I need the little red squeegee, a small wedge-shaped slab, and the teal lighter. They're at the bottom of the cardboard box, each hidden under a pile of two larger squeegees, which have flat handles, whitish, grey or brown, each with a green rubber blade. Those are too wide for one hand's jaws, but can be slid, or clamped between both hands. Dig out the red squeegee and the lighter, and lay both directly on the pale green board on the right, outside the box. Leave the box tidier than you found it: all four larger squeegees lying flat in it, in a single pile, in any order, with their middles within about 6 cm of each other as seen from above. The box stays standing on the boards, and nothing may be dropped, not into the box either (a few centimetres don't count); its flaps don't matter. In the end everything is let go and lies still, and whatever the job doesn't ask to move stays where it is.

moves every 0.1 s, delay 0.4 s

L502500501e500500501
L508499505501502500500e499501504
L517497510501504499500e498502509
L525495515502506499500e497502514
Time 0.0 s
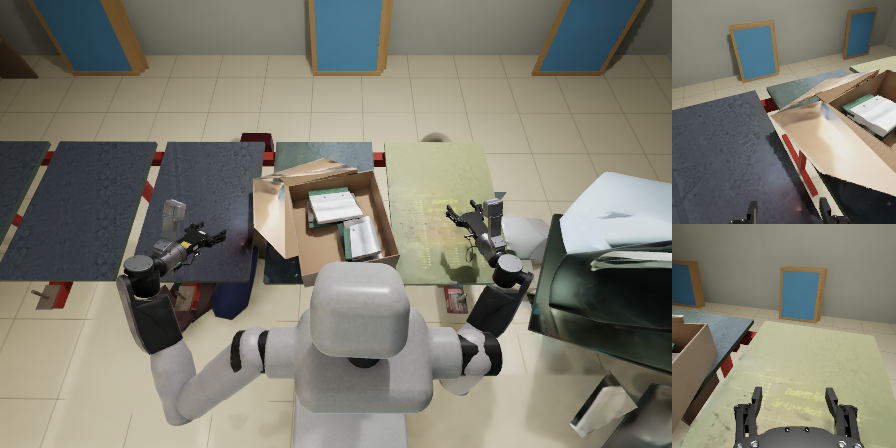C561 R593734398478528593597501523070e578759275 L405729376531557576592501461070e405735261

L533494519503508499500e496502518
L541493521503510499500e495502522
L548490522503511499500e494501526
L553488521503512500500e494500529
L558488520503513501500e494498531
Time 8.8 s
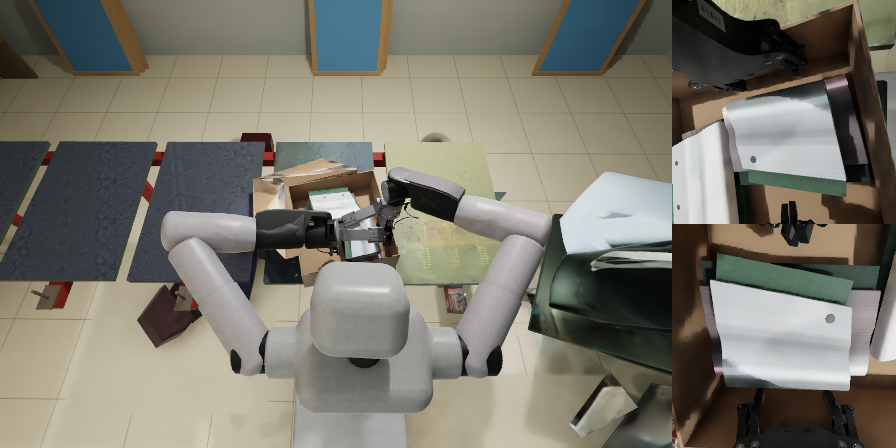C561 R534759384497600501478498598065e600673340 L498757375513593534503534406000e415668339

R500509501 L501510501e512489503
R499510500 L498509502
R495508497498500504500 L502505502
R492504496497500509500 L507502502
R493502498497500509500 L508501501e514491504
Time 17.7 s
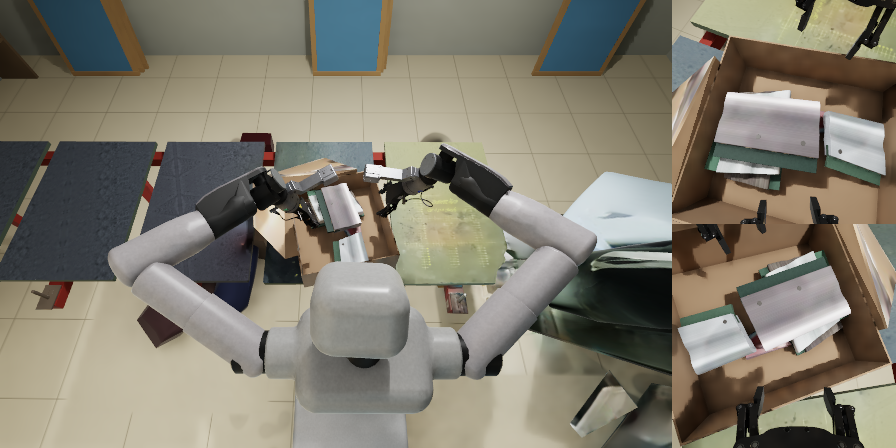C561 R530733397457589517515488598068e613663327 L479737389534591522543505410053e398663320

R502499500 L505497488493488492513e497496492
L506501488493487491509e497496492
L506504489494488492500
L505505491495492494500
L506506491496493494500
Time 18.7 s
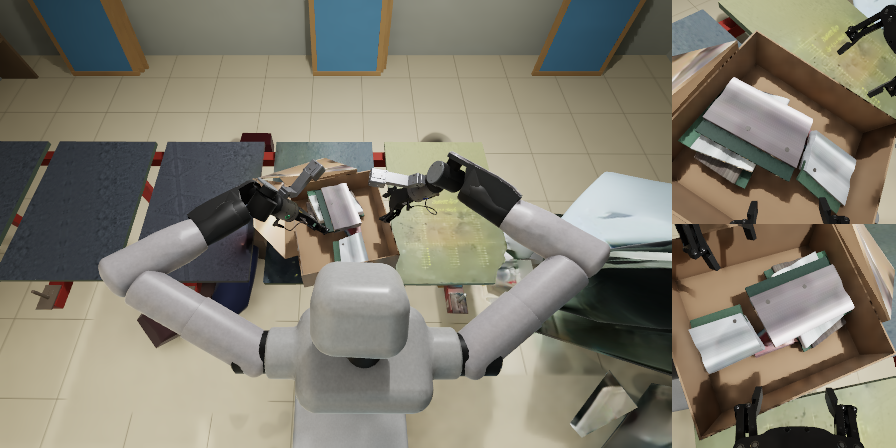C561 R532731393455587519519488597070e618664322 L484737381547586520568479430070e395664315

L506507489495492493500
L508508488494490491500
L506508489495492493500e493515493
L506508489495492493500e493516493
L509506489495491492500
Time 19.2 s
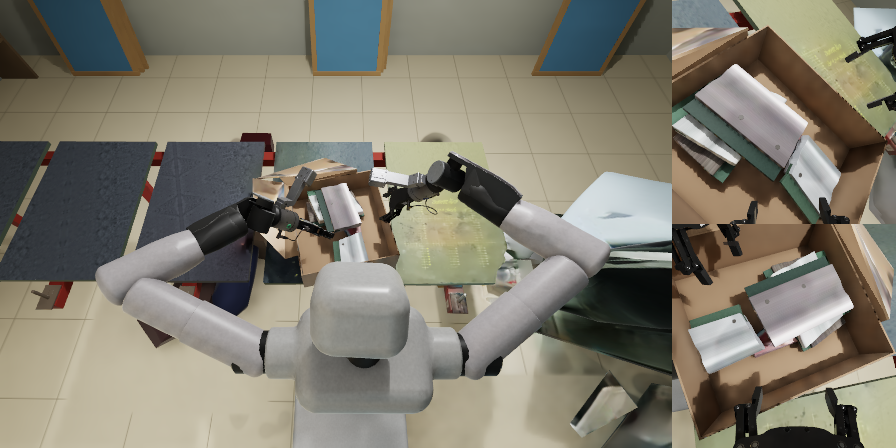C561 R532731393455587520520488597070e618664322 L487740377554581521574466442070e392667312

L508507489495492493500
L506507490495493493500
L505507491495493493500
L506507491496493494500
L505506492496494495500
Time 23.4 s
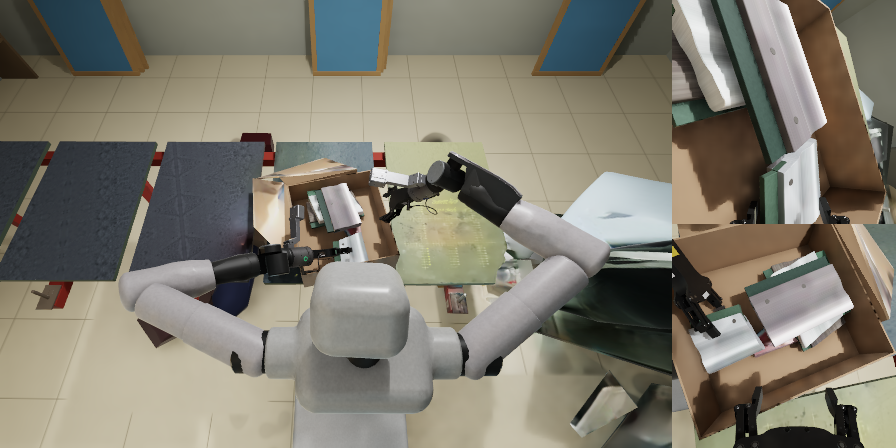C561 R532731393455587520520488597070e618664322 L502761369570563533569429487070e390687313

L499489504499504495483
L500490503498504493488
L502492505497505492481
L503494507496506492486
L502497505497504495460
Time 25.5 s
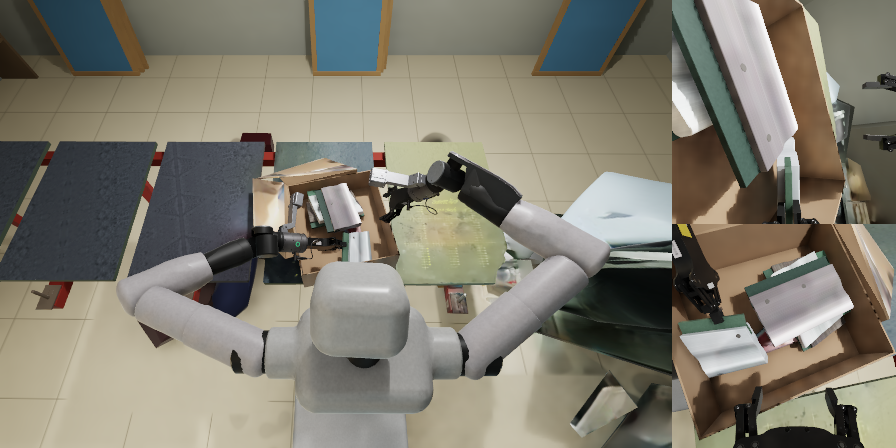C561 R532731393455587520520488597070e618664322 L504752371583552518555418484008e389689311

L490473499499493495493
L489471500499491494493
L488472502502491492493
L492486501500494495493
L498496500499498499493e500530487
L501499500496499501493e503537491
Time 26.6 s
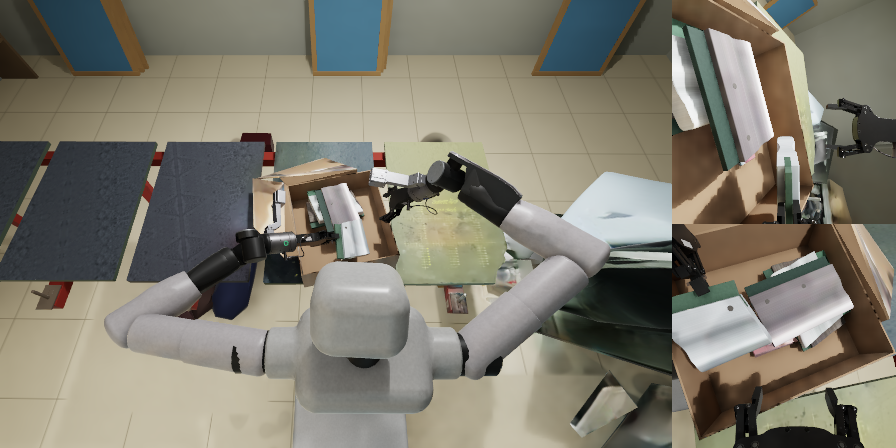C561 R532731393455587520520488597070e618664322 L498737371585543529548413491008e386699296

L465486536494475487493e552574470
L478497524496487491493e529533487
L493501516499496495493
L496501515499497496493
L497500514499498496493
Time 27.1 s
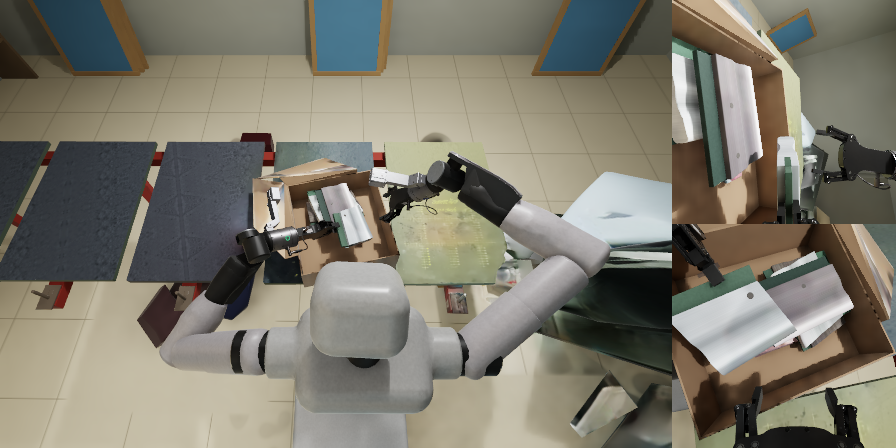C561 R532731393455587520520488597070e618664322 L496731379582537544540409502008e400733290

L498502514500499496493
L498503514500499497493e512509507
L498504514499500497493e513510507
L498502514500500496493
L497502515500499496493
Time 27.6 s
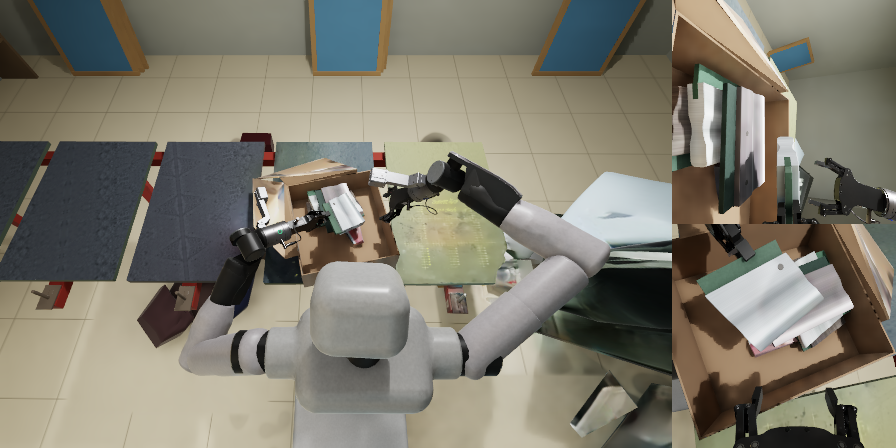C561 R532731393455587520520488597070e618664322 L491731388580532550532406508008e407741288

L499502512499499497493
L499503512499500497493
L499503513
L498504514500500497493e513508508
L499503514500499496493e515509508
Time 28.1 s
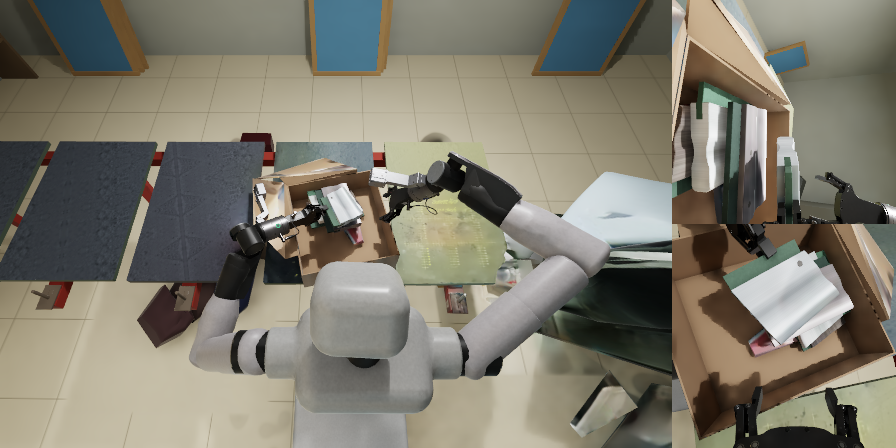C561 R532731393455587520520488597070e618664322 L490734395581529551528404510008e412744291

L498503514500499496493
L499501510
L499504509
L500507508
L500510509e512506505
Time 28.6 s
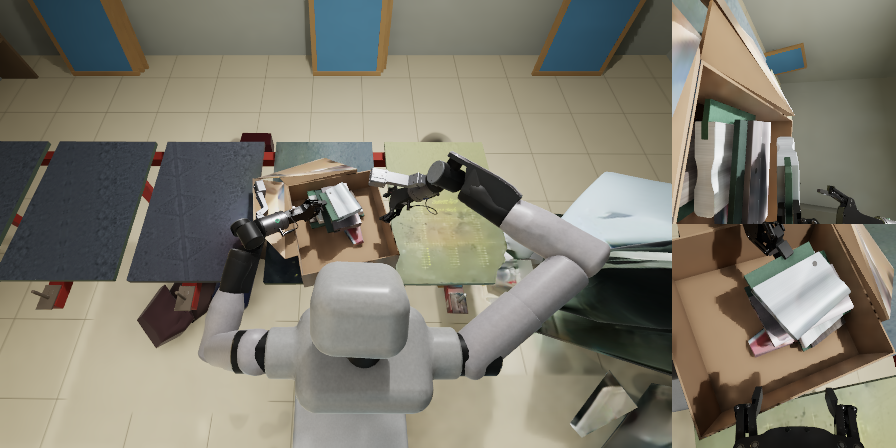C561 R532731393455587520520488597070e618664322 L489736401582526551524403511008e416747294

L501506506e512506504
L501503504
L501503502
L500501500500500499519
L499500498501500500518
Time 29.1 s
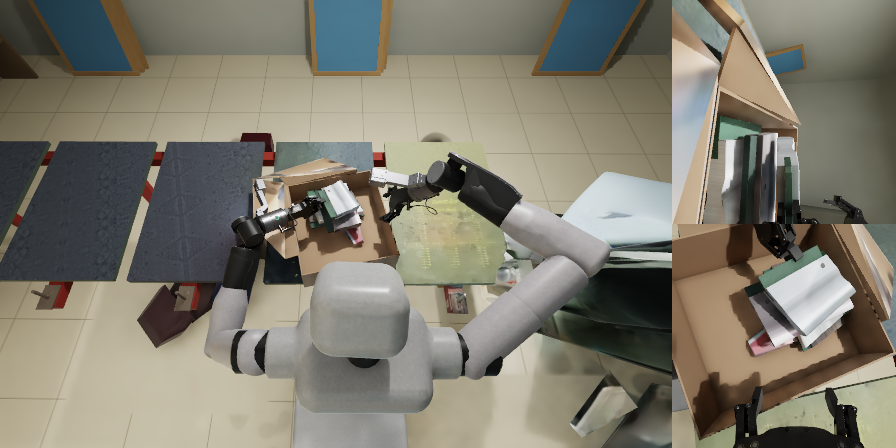C561 R532731393455587520520488597070e618664322 L488740405582525551523403511008e419748297

L499502498502501500533
L500504498502501501521
L495504497499500502509
L492502496498500503500e497499498
L489498496499497505500e497500495
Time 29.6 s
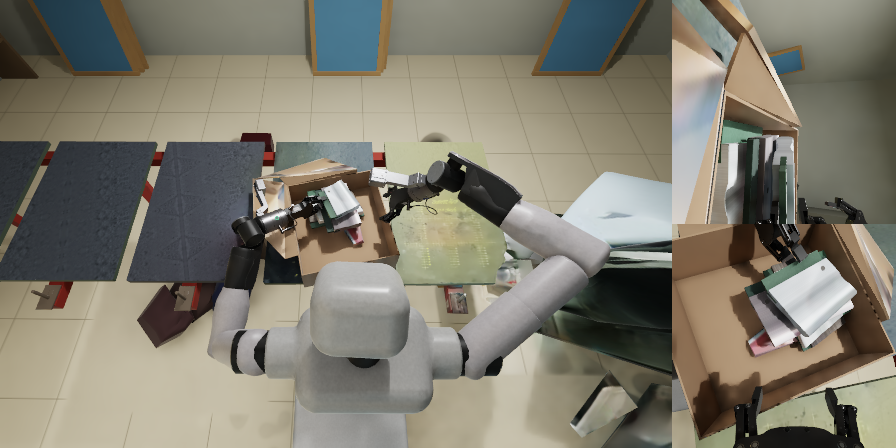C561 R532731393455587520520488597070e618664322 L488741406582524552523403509026e420749296

L490494495500494505500
L491484494501491503500
L490478494502489502500
L490473494505488500500
L491473494506487498500
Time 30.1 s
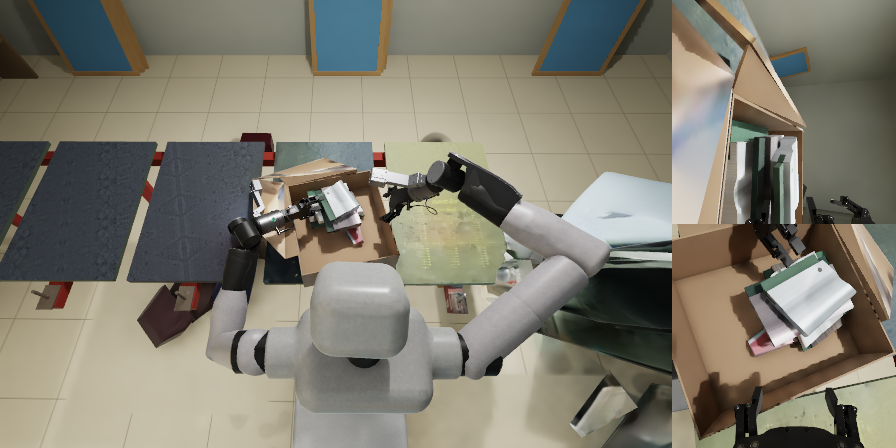C561 R532731393455587520520488597070e618664322 L484741404579529554528404510040e420749295

L496485495503493498500
L501496497
Le505503500
Le505503500
hold
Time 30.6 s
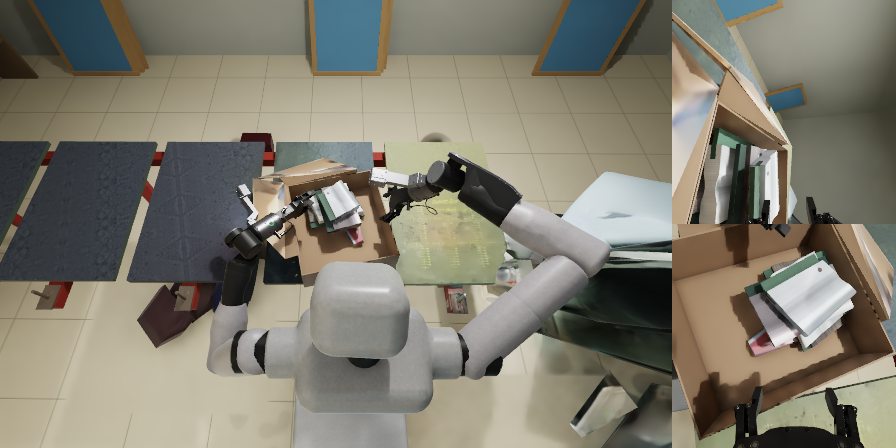C561 R532731393455587520520488597070e618664322 L479729402567525570527404509040e421751288

hold
hold
hold
hold
R496504493500507501500
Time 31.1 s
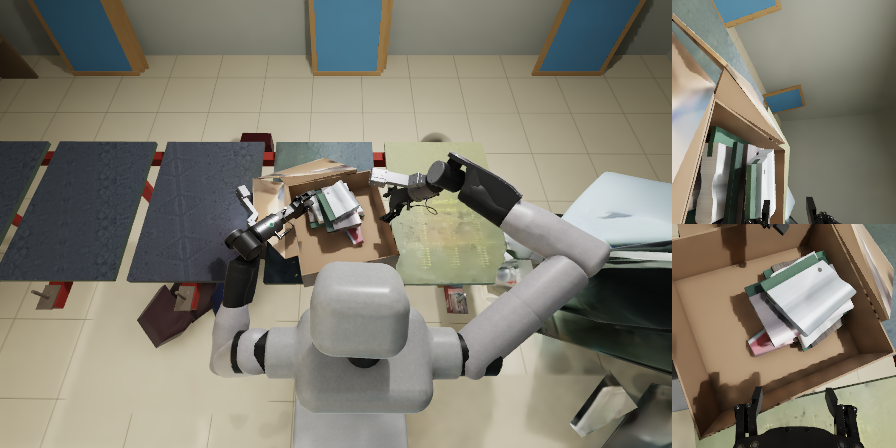C561 R532731393455587520520488597070e618665322 L479729402567525570526404509040e422751287

R493509487500515502500
R490512480498516502500
R490512480498515502500
R489512480499515502500
R490513480498515502500
R490513480498515502500
R491512481499516502500e497497503
R489512480499516502500e495494505
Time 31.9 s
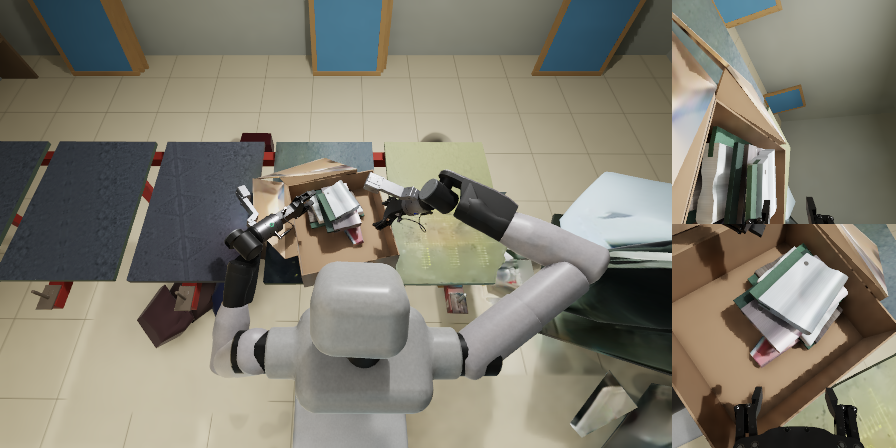C561 R529735388459586531546490588070e621669321 L479729402567525570526404510040e422751287

R490512481499515501500
R488515487499515502500
R488519491499515502500
R487524497498514501500
R487524501498512501500
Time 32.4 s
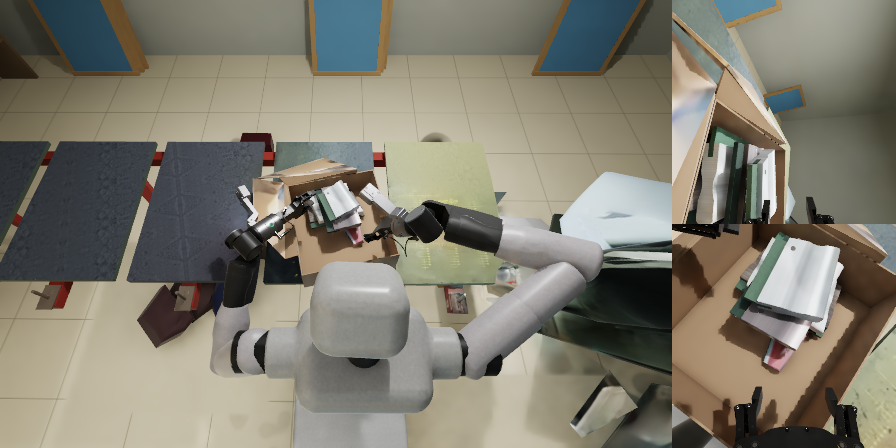C561 R525741379467585541571494570070e620671323 L479729402567525570526404510040e422751287

R489522505499510501500
R494513502499505501500
R495511501499504500500e494514508
R495510503499505501500e493515509
R492511502499505501500
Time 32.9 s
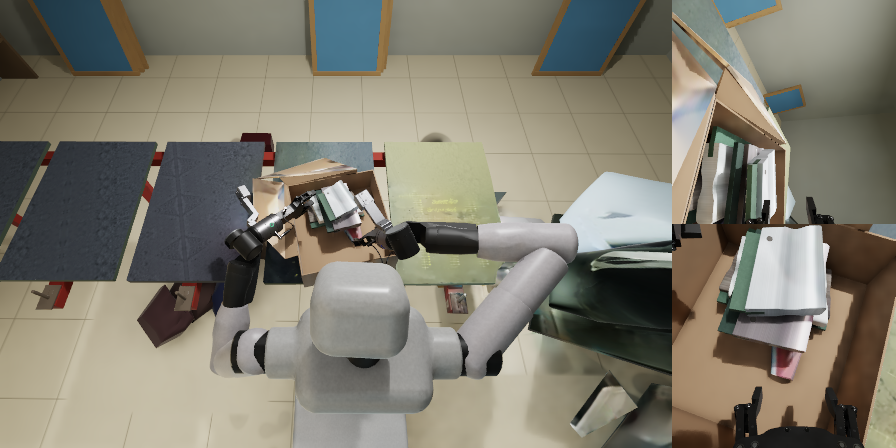C561 R519750379476584548587498549070e612672332 L479729402567525570526404510040e422751287

R495508503500504500500
R495507501499503501500
R496507502499503501500
R497507502499503500500
R497507502500503500500e494510505
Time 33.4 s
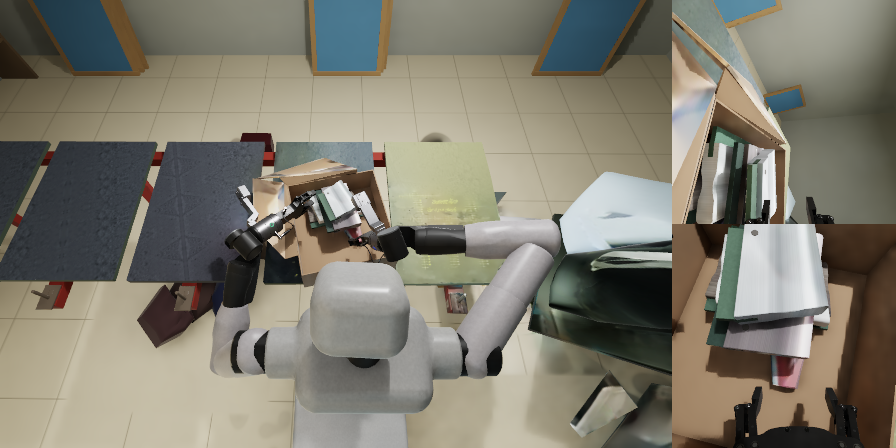C561 R517755381479585549591499541070e608677336 L479729402567525570526404510040e422751287

R497505501e497510504
R497503500
hold
hold
hold
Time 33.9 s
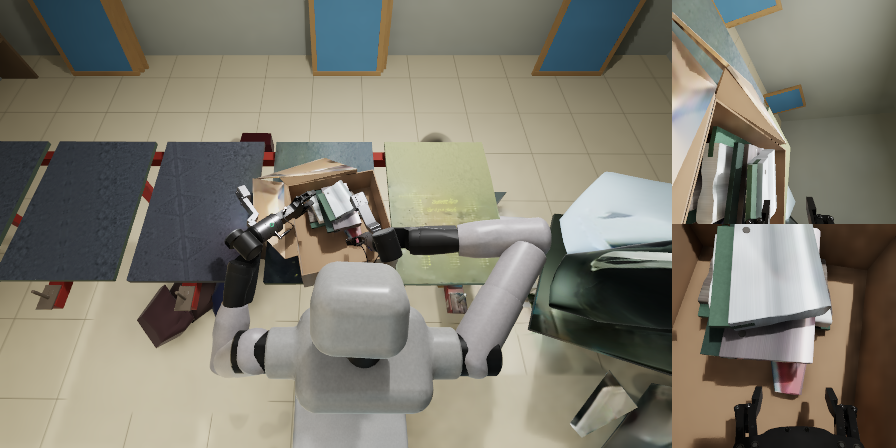C561 R516758382481585550593500536070e605680339 L479729402567525570526404510040e422751287

R496511508500502500500
R493522515
R493527513499502500500
R494524511
R495517507
R498512504
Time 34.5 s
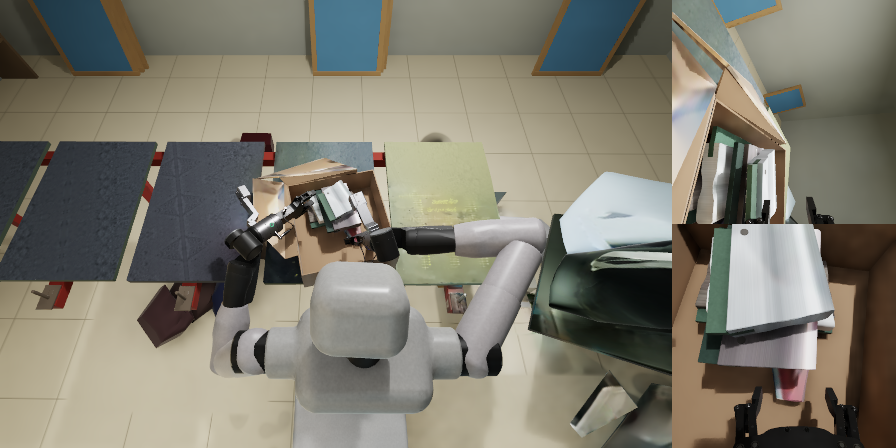C561 R514760384481584550594500535070e603682340 L479729402567525570526404510040e422751287

R499506502500500500460e499508500
R500503500500500500460e501507500
R500501499499500500460
R501501499499500500460
R501501499499500500460
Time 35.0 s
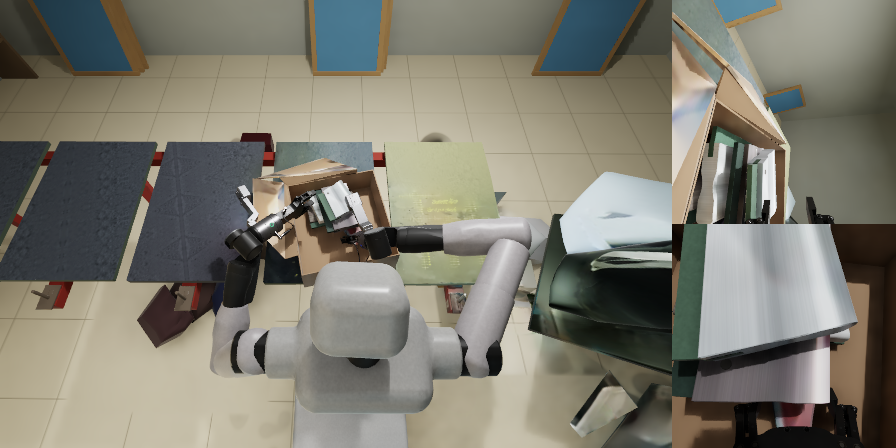C561 R512769389482585550594500533064e599687343 L479729402567525570526404510040e422751287

R501501499500500500460
R504497492
R506494484
R509491474
R511489469
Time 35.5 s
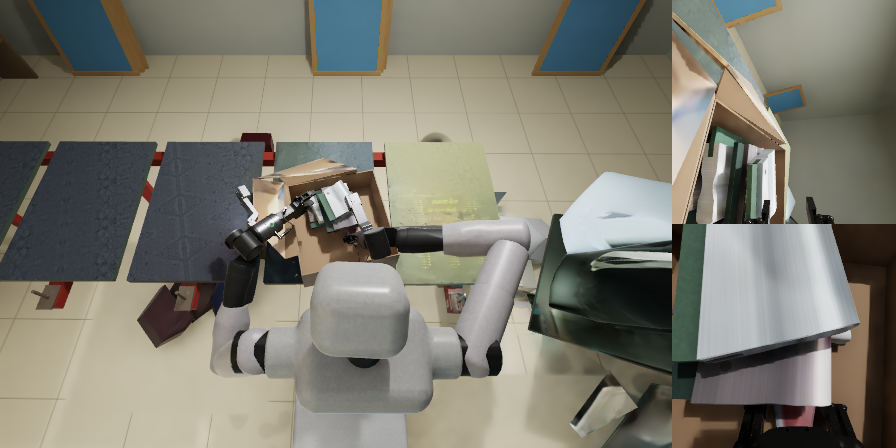C561 R512769389482585550594500533052e599688343 L479729402567525570526404510040e422751287

R508492475
R512479486500501500490
R518465492
R520451500502502501490
R522447504502503501490
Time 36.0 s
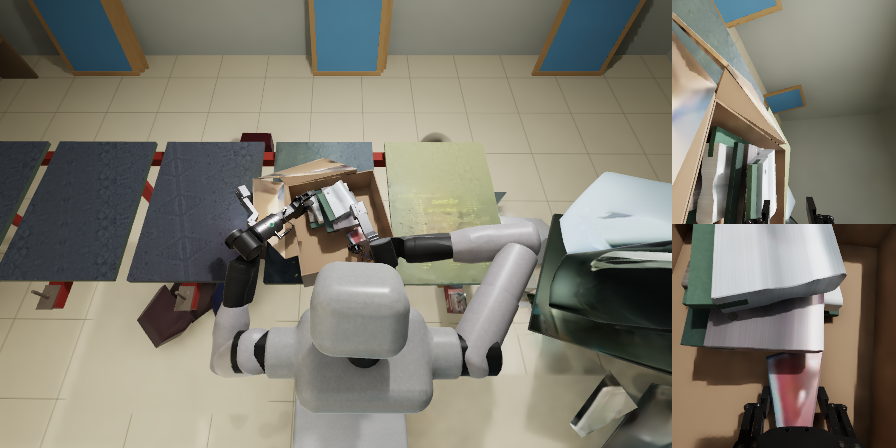C561 R516766379482585550594500533052e604686339 L479729402567525570526404510040e422751287

R522444507502504500490
R518449506503502501490
R511465505502502501490
R504490499498502502490
R500499497
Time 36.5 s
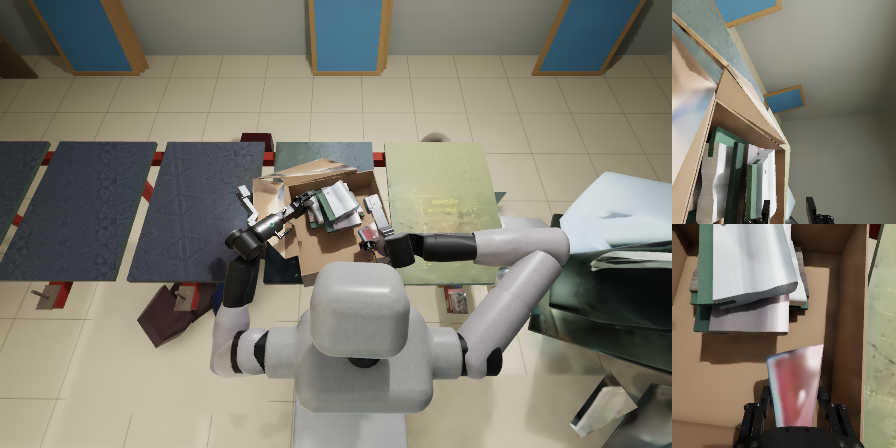C561 R525749375485586549596500529052e613680332 L479729402567525570526404510040e422751287

R500499498
hold
hold
hold
hold
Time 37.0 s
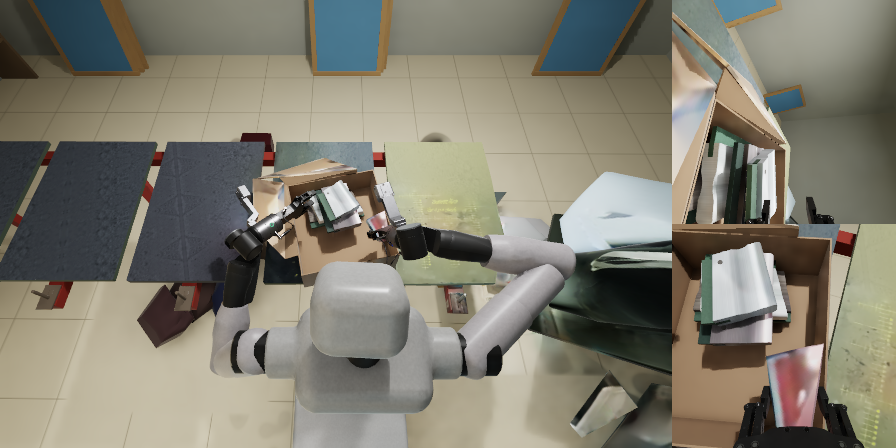C561 R530738377485584552596501527052e618688327 L479729402567525570526404510040e422751287

R504500504500501500490 L499500500501501501500
R509500508 L499500500501502503500
R512500511500502500490 L498500500502502503500
R513499512e507484492 L499500500502502503500
R512499512500503500490e506481492 L499501500501502503500
R514496515501504500490 L499501500501503504500e502500505
R512498513 L500501500502503504500e503501505
R511499511 L499498501502502502500
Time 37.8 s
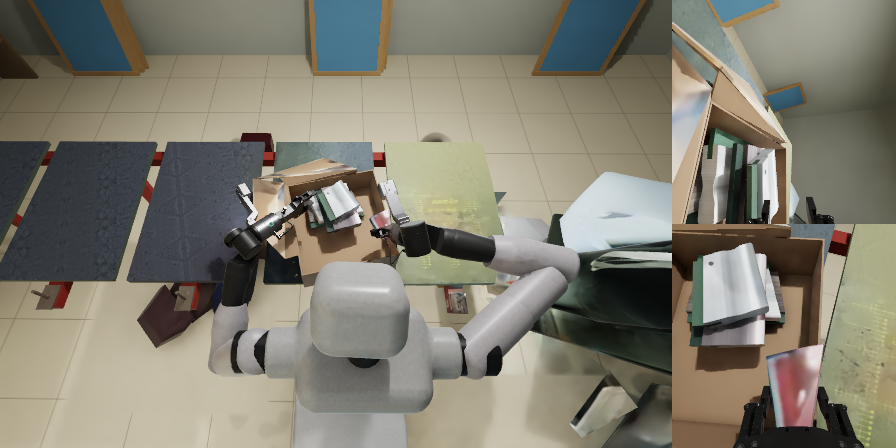C561 R532738379485584552596501527052e620687325 L479729402568526569529405507040e421751288

R512500512501502500490e504490494 L499499501502502502494
R512500512501503500490e503488495 L498499501502502503494
R514499514502503499490 L498500500501502504500
R512499514501503500490 L499500500501503504500
R512501512 L500500500502503504500
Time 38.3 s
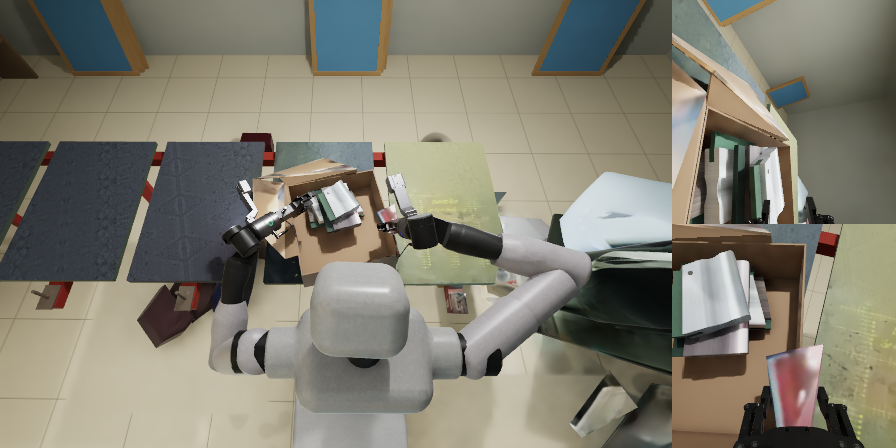C561 R538738383486584552597501524052e623683322 L479730402569528567535406503039e421751290

R512501512501502500490 L499500500502503503500
R513501512501503500490 L499501500502503503500
R510502509e501494497 L499501500501502503500
R509505509e501495498 L500500500501502503500
R510506510 L500500500502502503500e501500503
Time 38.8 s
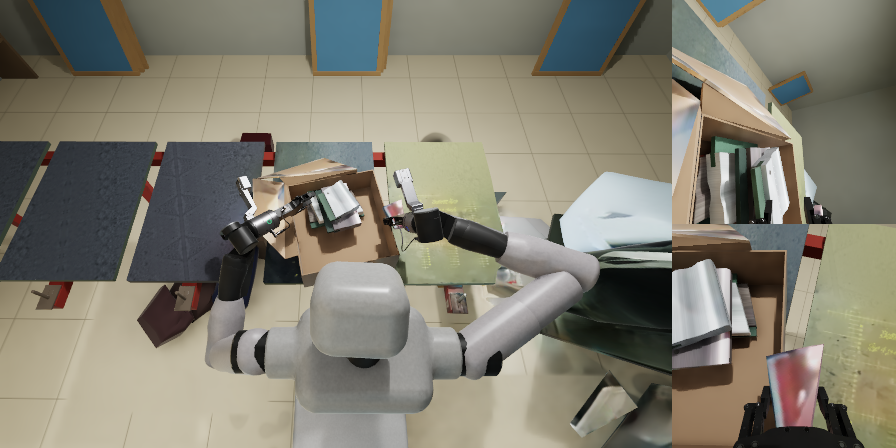C561 R543738389488584553598501520052e624681320 L478730402570530565541409499035e419749291

R510508510500502499490 L500500500502503503500e500500503
R510511509 L499499500502503503500
R509511509500502500490 L499499500502502503500
R509511508 L499500500502502504500
R510511509500502500490 L500500500501503504500
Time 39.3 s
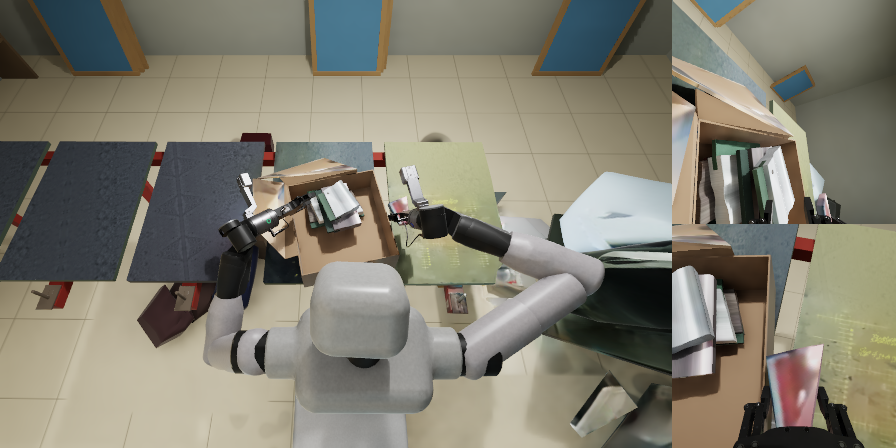C561 R548741392489584553598501518052e625681318 L478730402571533563545411495035e418748293

R508508507 L499500500501502502500
R507509506 L499500500501502502495e489493500
R507511507501502500490 L499501500501502503495e487491501
R509513507 L498502500501502504500
R508513507 L499501500502503504500
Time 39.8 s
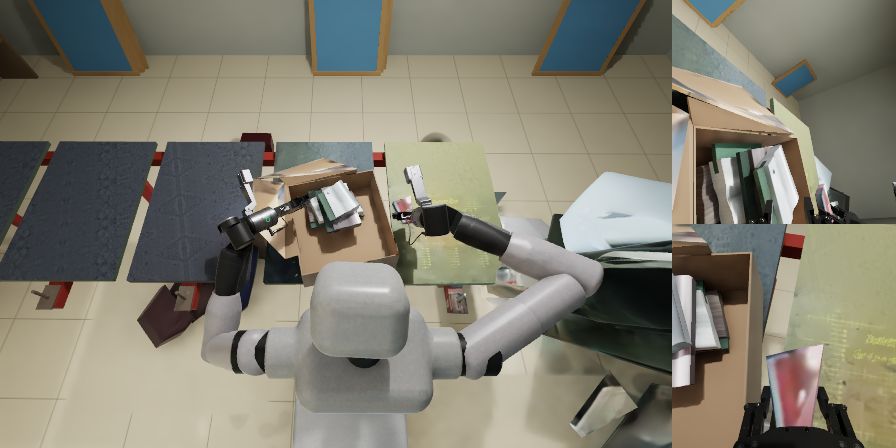C561 R552745396490584553599501516052e626682317 L477730402571535561550414491035e416747294

R509512508500502500490 L500500500502503503500
R509513507 L500500500502503503500e488491502
R508513507 L499501500501503503500e485488501
R508511507500502500490 L498502500501502504500
R508511507 L499500500501502503500
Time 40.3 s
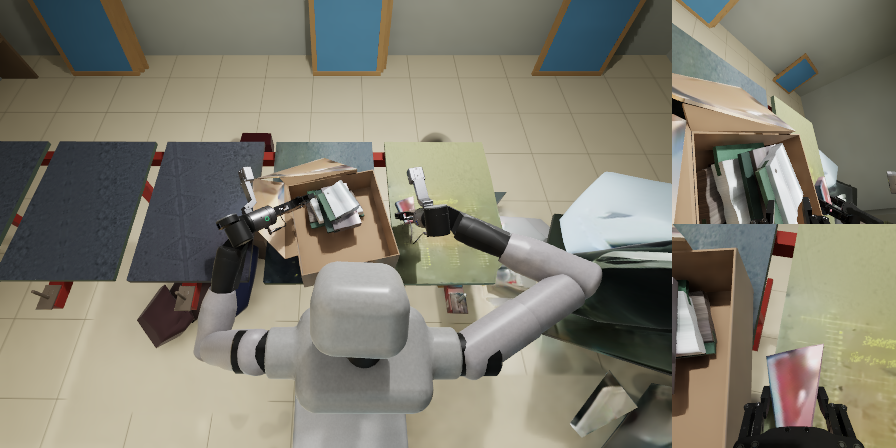C561 R555751399491584554599501514052e626684317 L477731402572537559554417487031e413744295

R508512508 L500500499502503503500
R508513507500501500490 L499500500502503503500e488489501
R508513507500502499490 L499501500501502504500e485486501
R508513508 L498502500501502505500
R507513508500501500490 L499501500502503504500
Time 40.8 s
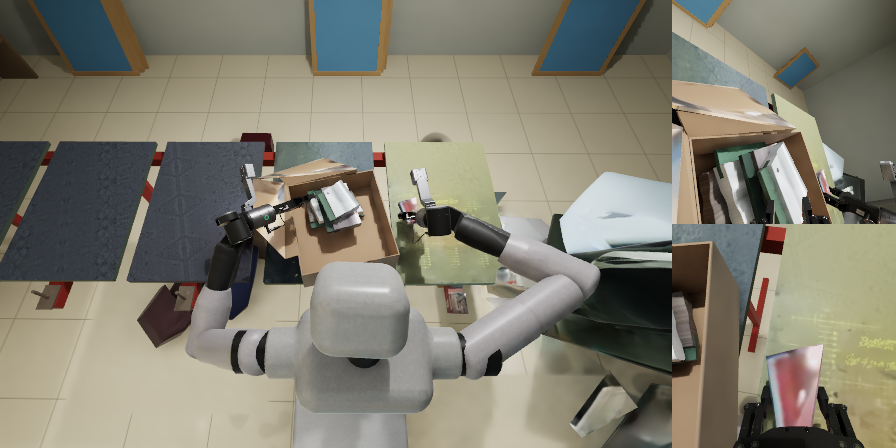C561 R559756402492584554599501512052e626686317 L477731402572539557558420482031e409741296

R508512508 L499500500502503503500
R506509506 Le488487500
R504510505500502500490 L499500500501503504495e484483501
R504513505 L498503500502504507495
R505515505 L498501500503505507500
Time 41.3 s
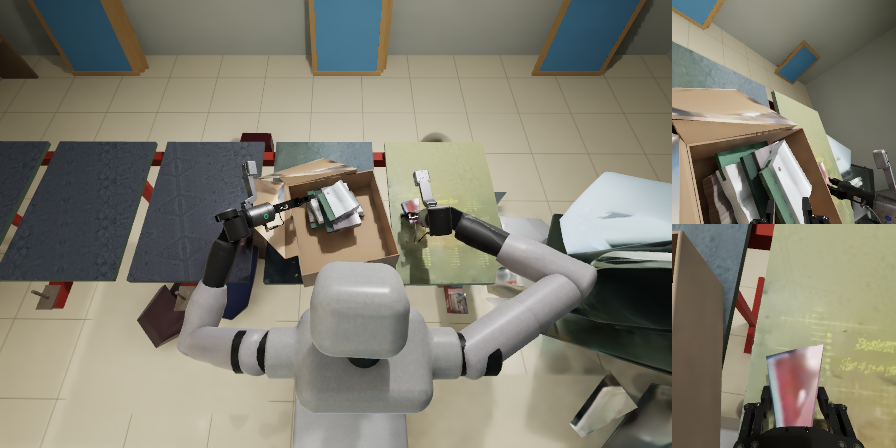C561 R562762405493584554599501510052e625687318 L476731402572542555561424477031e405737297

R505515504 L499501500503505506500e489485504
R503513503 L498501501504506509500e485479505
R501512502 L496502500505508512500
R500507502500500499519 L496501500506509512495
R500502501500500499519 L497501501506509512495e490480509
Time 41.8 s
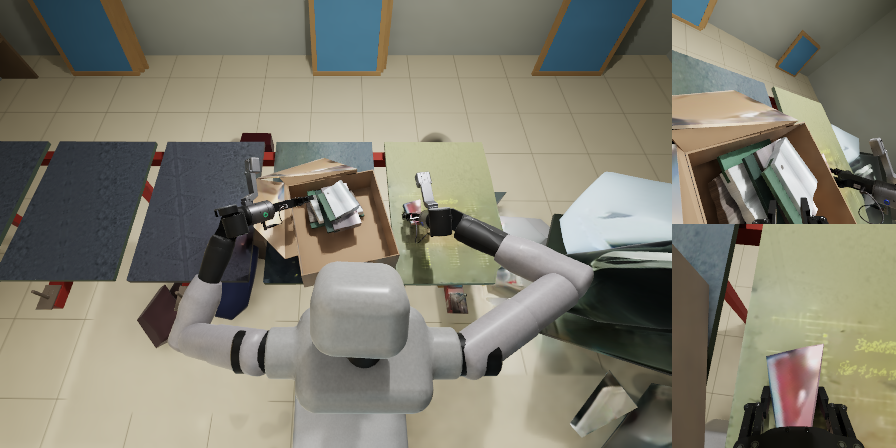C561 R564768407494584554600502509052e625689319 L476731402572546552566431470027e401732300

R500500501501500500517e500505499 L498501500505509512494e488475509
Re501505499 L495501501505509513500
R501496500 L497501500504506509500
R501489500 L499499500502504505500e492482503
R500483501 L500501499501503504500e490479501
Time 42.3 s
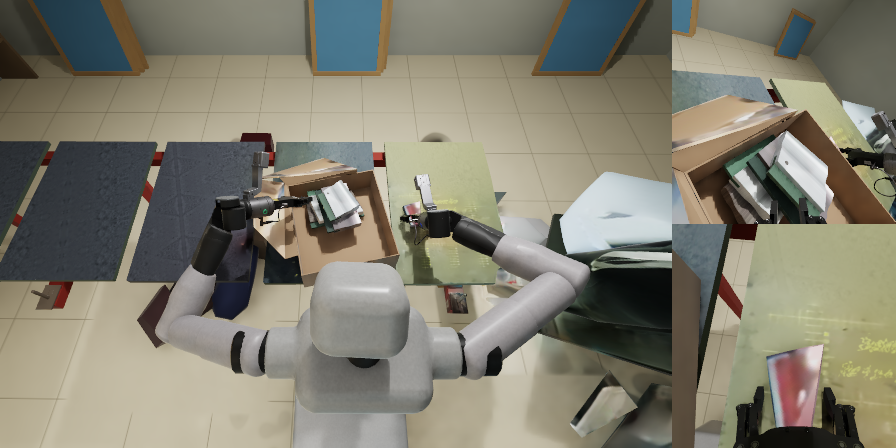C561 R565771408495584554600501509068e624690320 L475732403569555547572449454022e396723303

R499482502501499500500 L497500501502502505500
R499482501 L498500500502503504500
R500482501500499500500 L499500499502503503500e494485501
R500485502 L499501500501502503500e493482500
R498488503501493500490 L497502500503505508495
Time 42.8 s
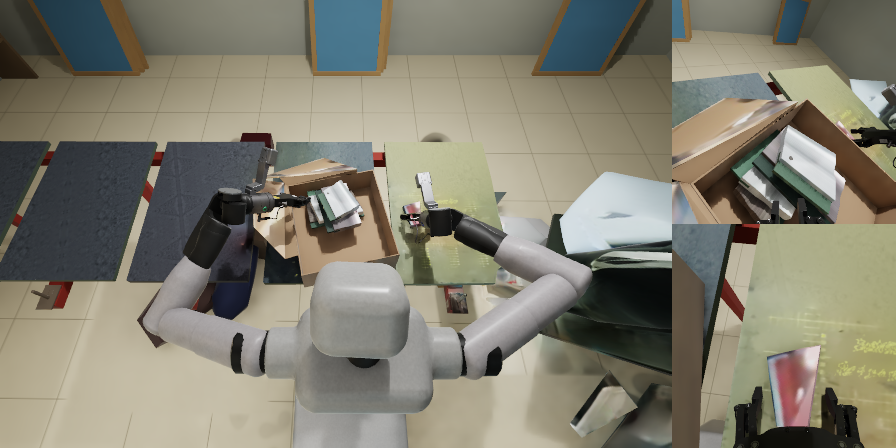C561 R565767407495584554600501509070e625690319 L474733403565561545574461445020e393715306

R496490502500486499490 L497501500505508511495
R498492503500483498482 L497500500505509512494
R498495505500483498487 L498500500505509512500e497481508
R498498504499483498482 L498500500505509512500e497479507
R498497504499482497488 L495500501506509512500
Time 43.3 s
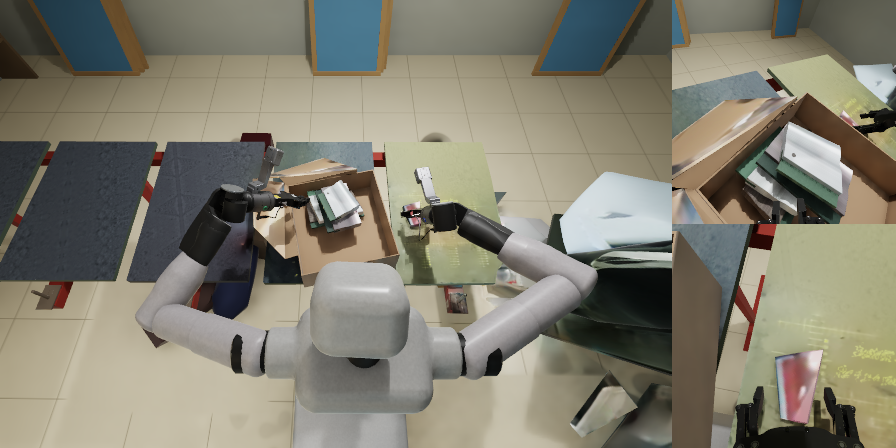C561 R563761407490585552598501518064e626688317 L473734403562565543573472438018e391709308

R497497504500482497482 L497500501505509512500
R496497504500482498488 L497501501505509512500
R496498503499482498482 L498501500505509512495
R497497504499482498488 L498501500506509512495e499482505
R497497504500482498484 L499500499506509512500e499482504
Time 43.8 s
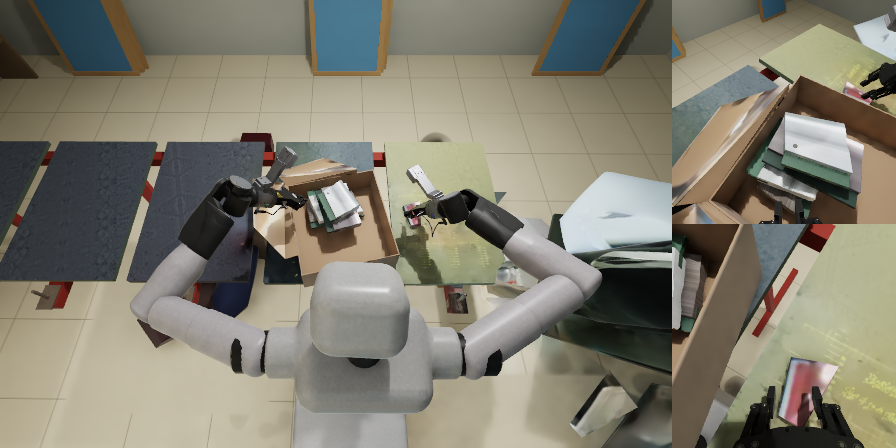C561 R561760408477586545587498550037e626686317 L471734404554574541565495424013e391702311

R497497504500482498490 L496500500506509513500
R493495504500484498486 L498500500505508511500
R490492506500486498492 L500500499504507509500
R489492506501488498500 L500501499503506507500
R489492507501491498500 L500501499502505506493
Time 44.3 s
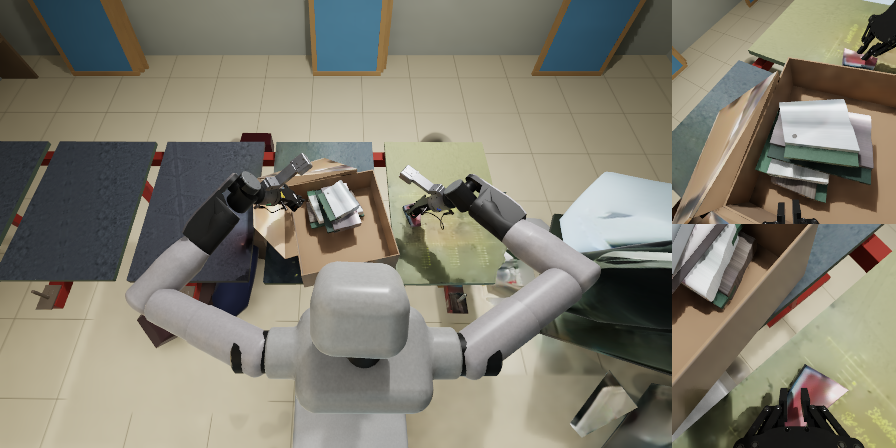C561 R558759408466588533565497576011e624682320 L469735404543580542551516416008e391696314

R488492505500492499500 L500501499502504505493
R488490505500493499500 L500500500502504504500
R489491506501493499500 L500500499502504504500e500491501
R488491506501492499500 L499500499502504505500e500490501
R491493504500495499500 L499500500501502504500
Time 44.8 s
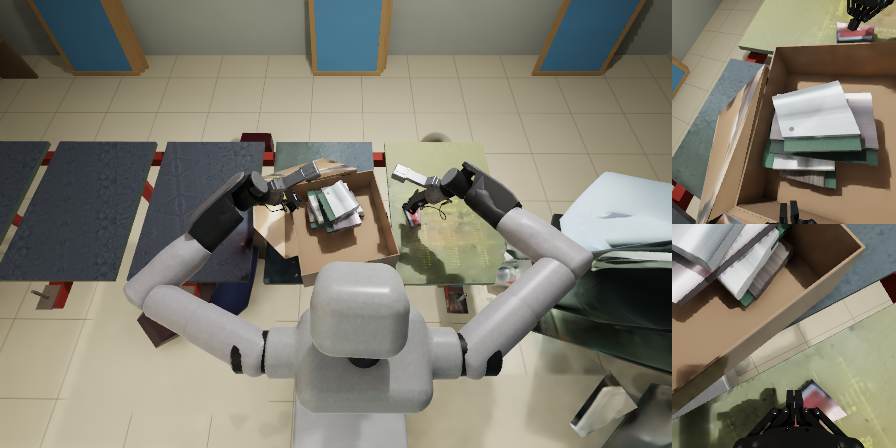C561 R553757409462589524546496589000e619678326 L468736404535583543539529413001e391692316

R491493504500495499500
R489492504500494499500
R487491505501493499500
R487491505501492499500
R488492505500492499500
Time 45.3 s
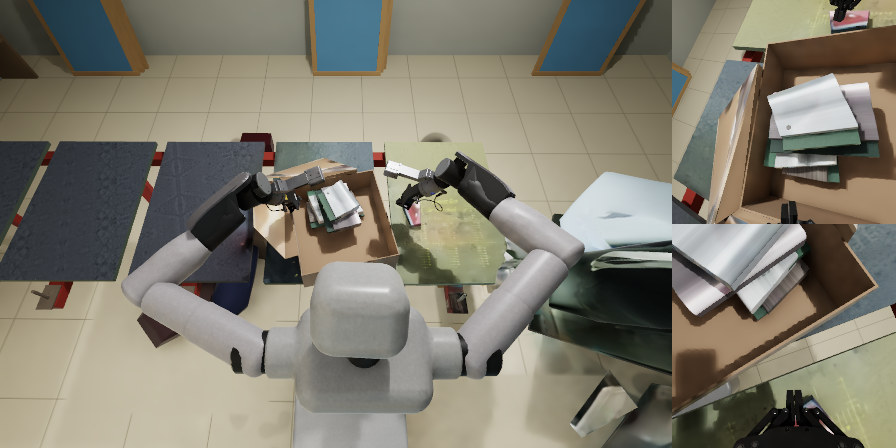C561 R548753410461590519537496593000e614676330 L468736405532584544532534412000e392690316

R491493505501495499500
R491493505501495499500e492501506
R489492504500493499500
R486492504500493500500
R487493504500493500500 Le499494498
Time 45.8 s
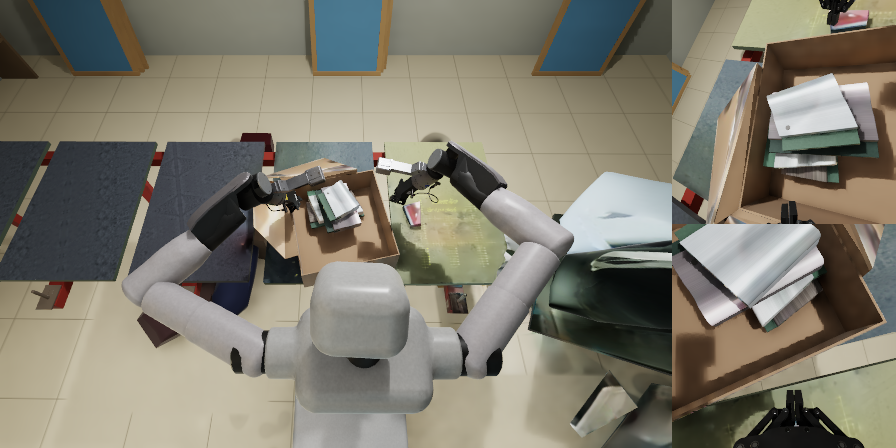C561 R542749412460591513524497597000e608673335 L468736404532584544532534412000e392690317

R487492504500493499500 Le499494498
R490494504500494499500
R490493504501494499500
R490493504500494499500
R488492504500493500500
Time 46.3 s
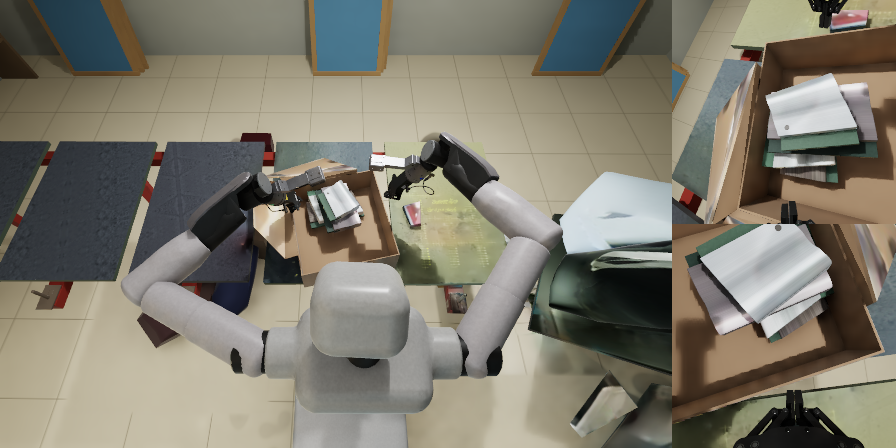C561 R537746413459591509514497599000e603672338 L468736404532584543532533411000e392689317

R489493504501494500500
R490494504500495499500
R490494503500494499500e483492505
R492496503501496499500e486491504
R495496502500497499500
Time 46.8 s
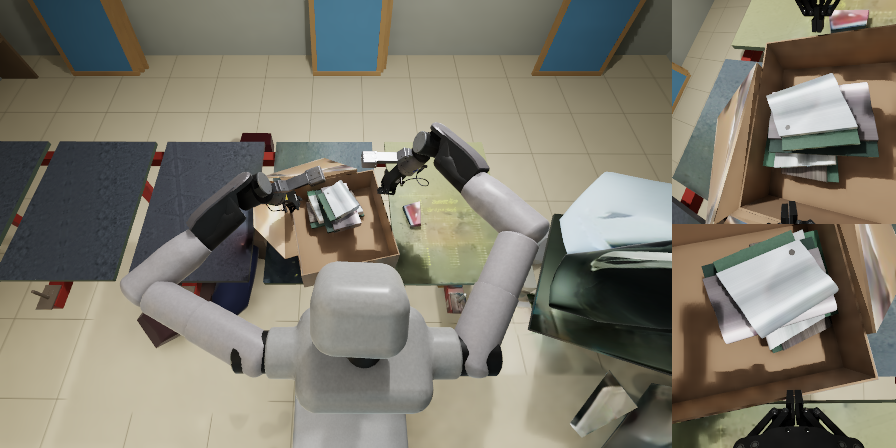C561 R531742414460591503502497600000e596671342 L468736404532584544532534412000e392688317

R494495502500496500500
R493495503500496500500
R494497502500497500500 Le499494498
R494499502500497500500 Le499494498
R495499501e489495502
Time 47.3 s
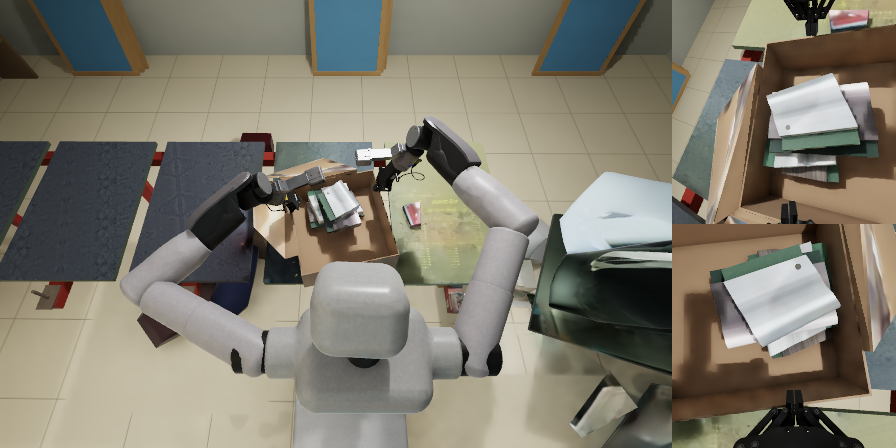C561 R527740415461592500494498600000e590668344 L468736404532584544532534412000e392688317

R495499501500497500500e489494501
R498498502501497499500
R496497502
R495497501500498500500
R495497501500497500500
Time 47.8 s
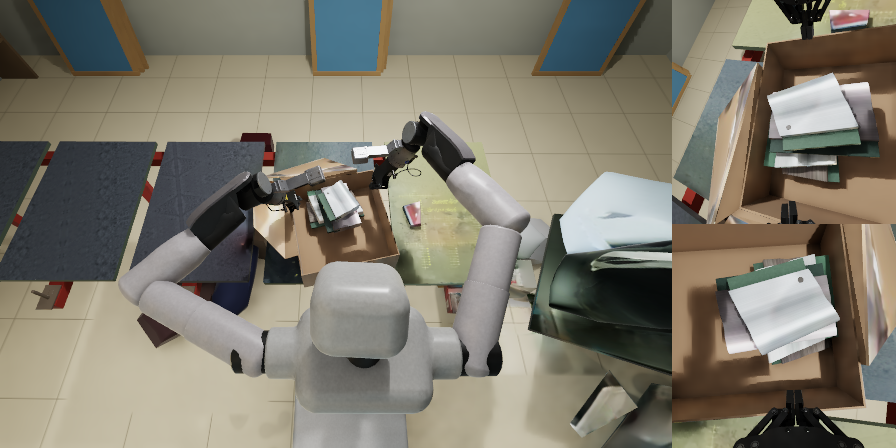C561 R525738416461592497489498599000e585667346 L468736405532584544532534412000e392687316

R495498501
R496499501499498500500e489497501
R496500500499497500500e488496501
R497498502
R496497501500498499500
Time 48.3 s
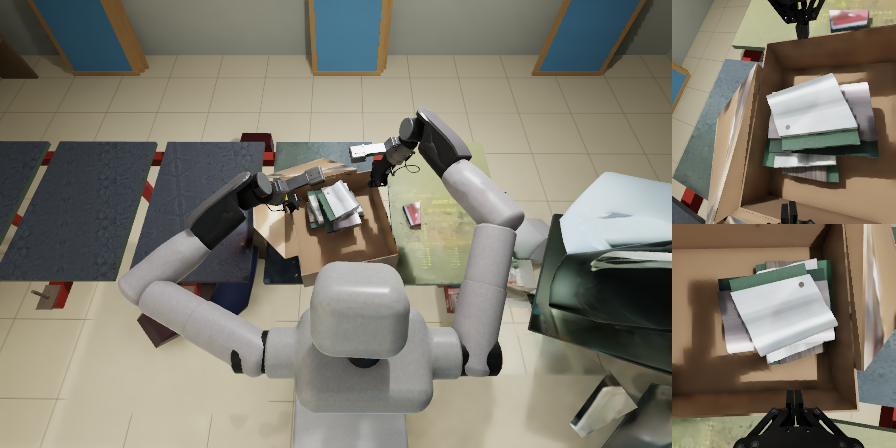C561 R523736417462592497486497599000e582666346 L468736404532584544532534412000e392687316

R497498501 Le499495498
R498500501 Le499495498
R499502500
R499502499
R499502499
